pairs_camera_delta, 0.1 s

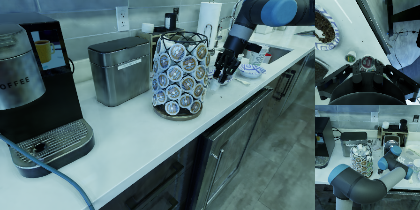R 248 -112 731, -32 86 40, 15 46 -87, 45. Camera 402, 2 -84 -54

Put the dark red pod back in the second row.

position x=+0 y=-15 z=-10 rotation rx=-2.1 ry=-2.9 rz=+4.4 grip=-40
